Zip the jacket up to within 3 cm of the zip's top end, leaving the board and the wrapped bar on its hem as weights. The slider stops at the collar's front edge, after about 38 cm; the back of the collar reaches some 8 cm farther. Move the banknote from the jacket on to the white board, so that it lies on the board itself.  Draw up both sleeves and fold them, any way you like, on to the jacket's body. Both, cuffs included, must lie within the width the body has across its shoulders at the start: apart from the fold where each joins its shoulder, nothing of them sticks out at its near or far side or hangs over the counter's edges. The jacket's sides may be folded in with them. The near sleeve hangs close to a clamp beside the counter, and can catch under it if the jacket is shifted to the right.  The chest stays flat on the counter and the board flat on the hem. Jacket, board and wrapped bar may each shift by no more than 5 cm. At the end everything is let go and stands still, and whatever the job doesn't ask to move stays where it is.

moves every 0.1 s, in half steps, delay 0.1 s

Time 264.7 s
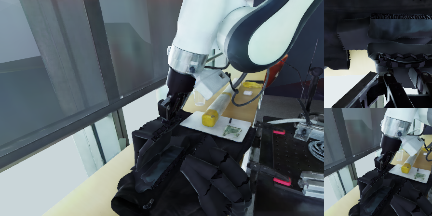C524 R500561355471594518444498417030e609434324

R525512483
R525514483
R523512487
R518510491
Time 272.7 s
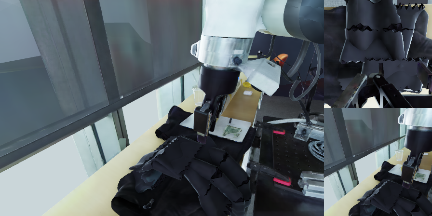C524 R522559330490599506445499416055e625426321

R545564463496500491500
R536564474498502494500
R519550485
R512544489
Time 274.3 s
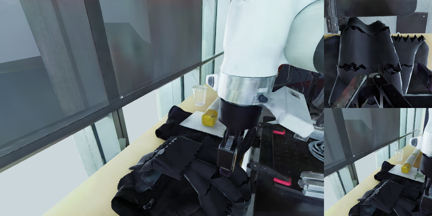C524 R533574320496600503446500416055e619428318

R499514498
R500514500
R500510500
R501506502
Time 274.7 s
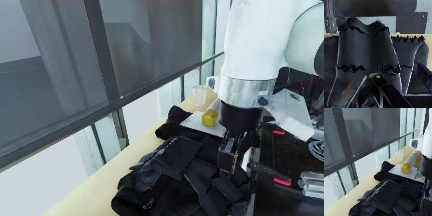C524 R533575320496600503446500416055e619429318

hold
hold
R499496503
R499496503
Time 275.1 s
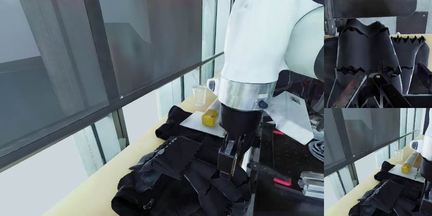C524 R533576320496600503445500416055e618429318

hold
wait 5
R507514503
R513530506502500503500
R518548509504500507495
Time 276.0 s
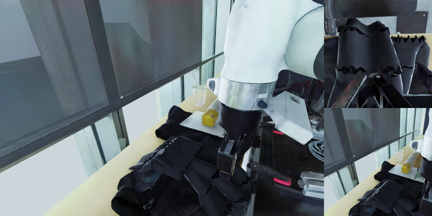C524 R533576320495600503445500417055e617429317

R524562511507500507495
R523564509506500506495
R517562508506500506500
R509552506
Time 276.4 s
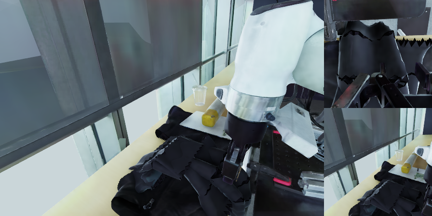C524 R535583321492600505445500417049e615431317

R503544508
R499540506
R497538507
R494538506
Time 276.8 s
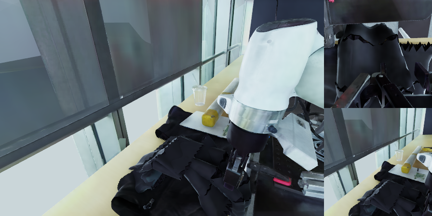C524 R536588322490599506444500417049e610433315

R493538507
R490538507
R489536505
R487534506
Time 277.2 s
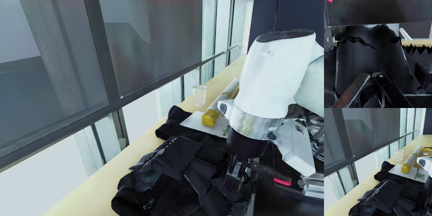C524 R537591322490599507445500417049e608435315

R489532505
R489532505
R488532503
R489528502
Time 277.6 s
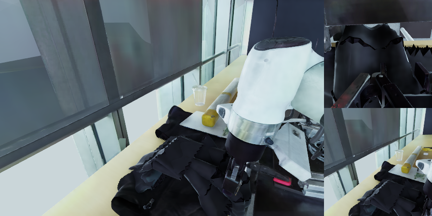C524 R536594323490599507445500417049e605436314

R490522499
R492518498
R492514498
R492514498
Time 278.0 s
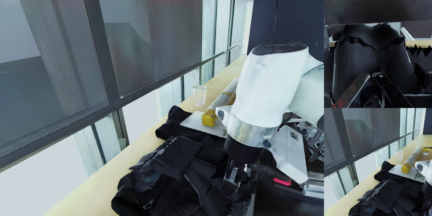C524 R536595323490599508445501417049e604438314

R492514498
R494512499
R494510499
R496506498
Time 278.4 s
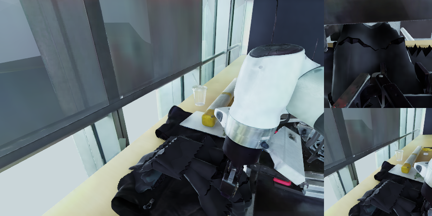C524 R535597323490599507444500417049e602438315

hold
hold
hold
hold
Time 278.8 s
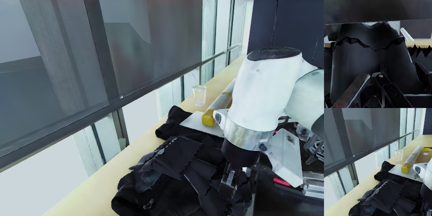C524 R535597323490599507444500417049e602439315

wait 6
R501500502
R499502503
R499504503500498500494
R498506504500498500494
R498506504500498500460
R498506504500498500460
R498506504500498500460
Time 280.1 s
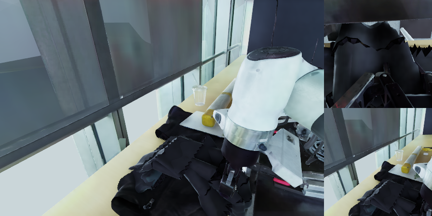C524 R534597323490599507444500417036e602439315

R498506504500498500467
R498506504500500500467
R498506504500500500467
R498506504
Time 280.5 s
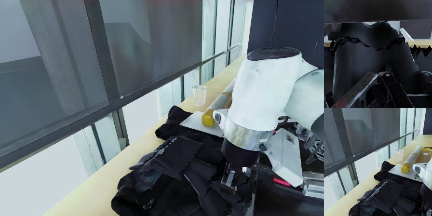C524 R535597323490599507445500416033e601439315

R498506504
R498504504
R497504502
R497504502
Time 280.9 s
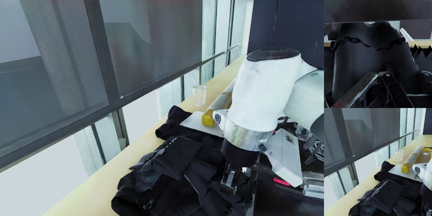C524 R534598323490599507445500416033e601439315

R497502502
hold
hold
hold
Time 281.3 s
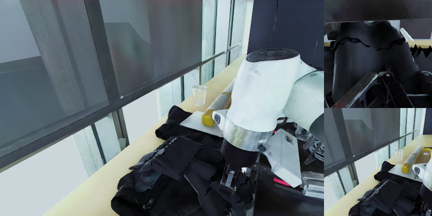C524 R534598323490599507445500416033e601440315

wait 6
R503492501499500498490
R504482499
R504472499498500497490
R506462498497500495490
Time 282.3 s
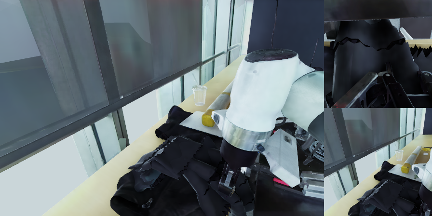C524 R534598323490599506445500416033e601440315

R508454497496500493490
R509446496497500492490
R510440493496500493490
R512436489497498495490
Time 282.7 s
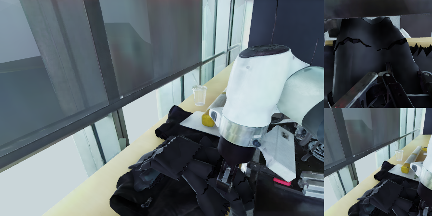C524 R533596324492600505444500417033e602439317

R514436486496498493490
R518436483496498493490
R519436482496498493490
R519434482496498493490
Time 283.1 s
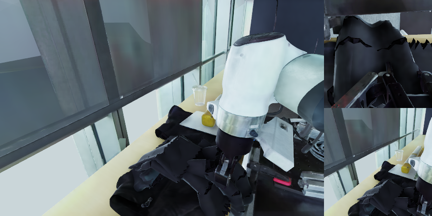C524 R533591324494600504444500417033e605436318

R518444483497498495490
R518454483
R517464486
R519470485
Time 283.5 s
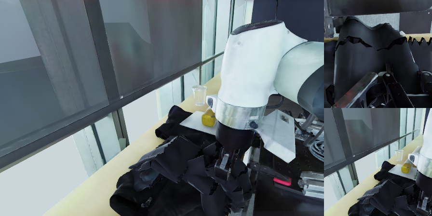C524 R533587324495600504444500417033e609434319

R519472485
R519472485
R516472487
R514476493
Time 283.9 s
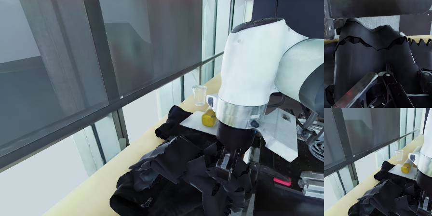C524 R534586323497600503444501417033e610433319

R512484497
R509492499
hold
hold
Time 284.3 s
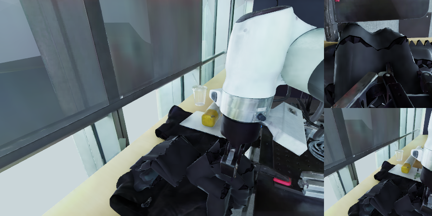C524 R536583322497600503444500417032e613431319

R496506501
R493506500
R493504500
R493504500
R493504500
R493504500
R493504500
R493504500
R493492500
R492480503499500498490
